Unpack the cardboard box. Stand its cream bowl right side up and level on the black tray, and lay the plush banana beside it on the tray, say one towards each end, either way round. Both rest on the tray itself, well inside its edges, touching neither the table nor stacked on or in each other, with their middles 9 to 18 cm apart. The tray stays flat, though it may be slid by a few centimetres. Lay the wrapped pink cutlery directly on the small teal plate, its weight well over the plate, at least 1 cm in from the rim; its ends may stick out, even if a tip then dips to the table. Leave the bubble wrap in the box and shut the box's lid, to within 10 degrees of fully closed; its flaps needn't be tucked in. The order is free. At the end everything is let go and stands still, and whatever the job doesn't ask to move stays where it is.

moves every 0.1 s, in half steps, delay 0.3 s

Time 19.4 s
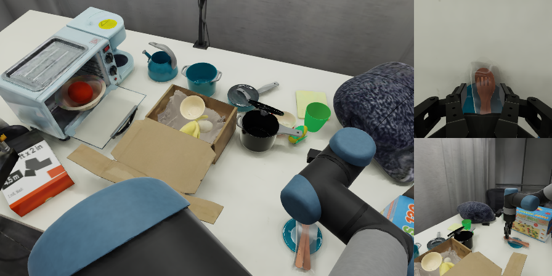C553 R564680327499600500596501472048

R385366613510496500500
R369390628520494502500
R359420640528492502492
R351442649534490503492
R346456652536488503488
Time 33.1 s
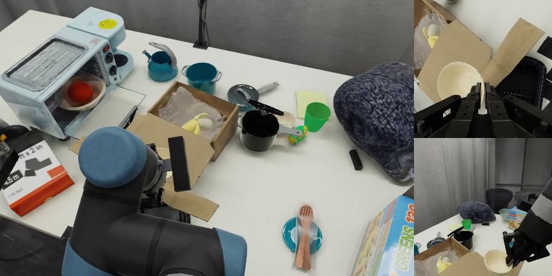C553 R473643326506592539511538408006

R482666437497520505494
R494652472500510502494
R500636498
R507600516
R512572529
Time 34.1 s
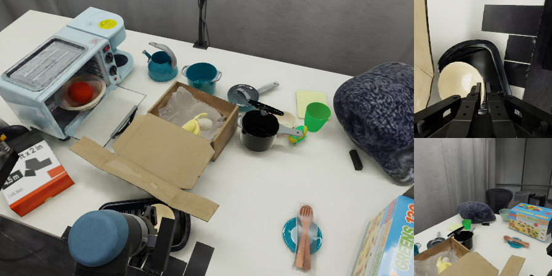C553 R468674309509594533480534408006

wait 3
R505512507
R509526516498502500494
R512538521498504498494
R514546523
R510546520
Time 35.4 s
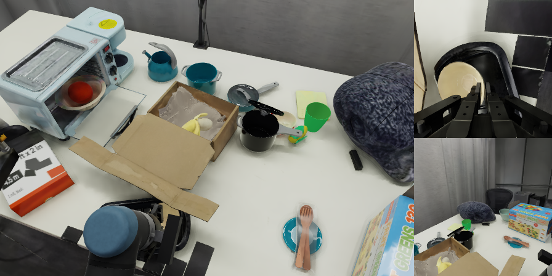C553 R470682314511594532478534408006

R501514496498500500512
R499508496498500500512
R499506494500500500506
R499504494
R499504494
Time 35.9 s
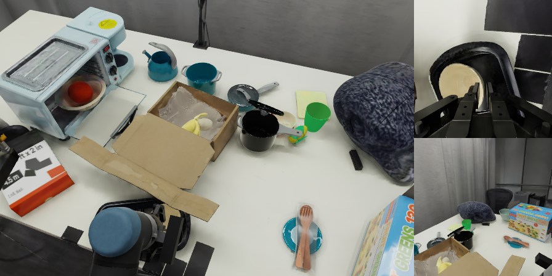C553 R470686315511594532478534408015

R499502496
hold
hold
hold
hold
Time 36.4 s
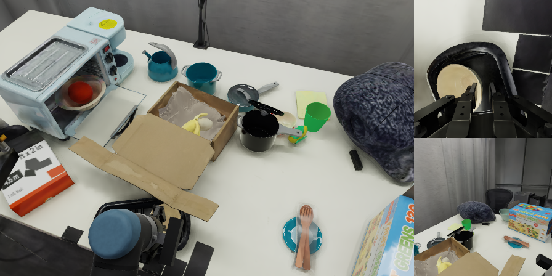C553 R470686314511594532478534408018

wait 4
R499478496
R496458489
R494428480
R491404474
R491370476
R492346480
R495318493
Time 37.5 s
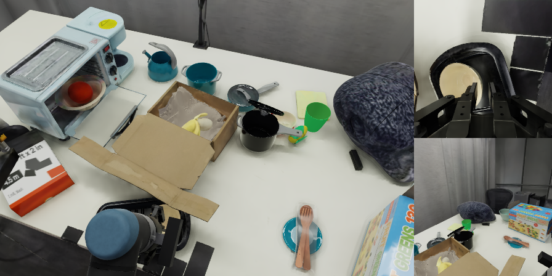C553 R470682312511594532478533408018

R499300506
R511324557497482495508
R523354605492464490508
R534402650489446485516
R544440685487436483516
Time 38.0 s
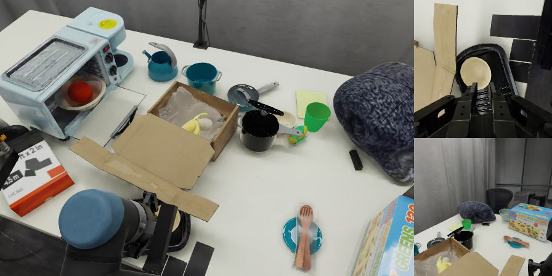C553 R469659311511594532478533408018

R548470704487430483518
R551488717485428483516
R552496721485428483518
R552502723485428483516
R554506724485426483519
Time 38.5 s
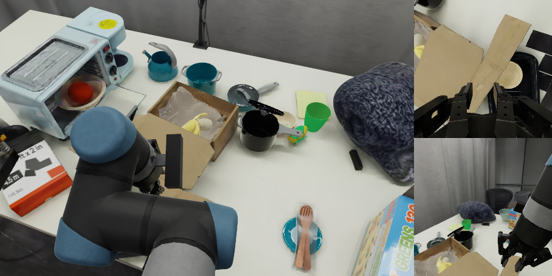C553 R474644332510595529505529404033

R554512724485424483517
R550530713487434485514
R548548702488446487512
R541570670491462492505
R532584639495478495500
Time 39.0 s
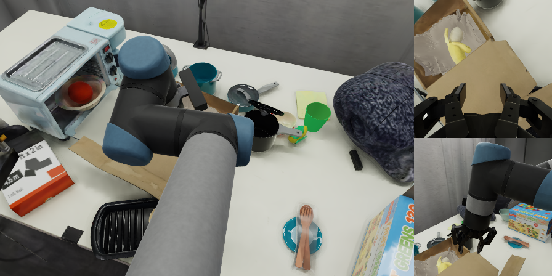C553 R481644366508596525543519412053

R526582601496488497500
R520572573
R513552548
R510534529
R507520518
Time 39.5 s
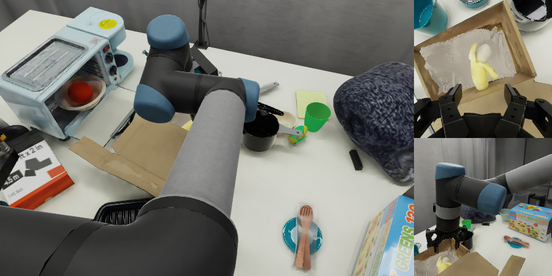C553 R486653390508597522560514421062

R506510509
R505506505
R503504505
R504504503
R502502502
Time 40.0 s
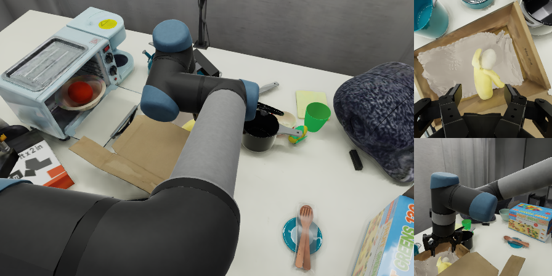C553 R487658394508597522561513422062

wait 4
R503518505500502500500
R508538512500504500500
R512566521502508502500
R517590528500510502500
R517594528500510502500
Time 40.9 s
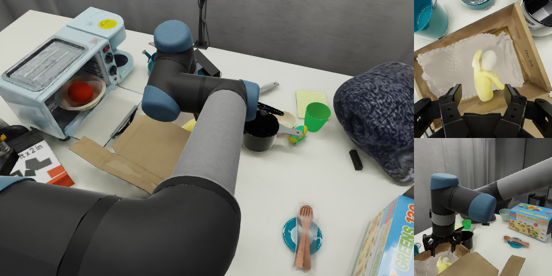C553 R488659395508597522561513421062

R515592526500508502500
R512582521
R509574518
R507564516
R505558513
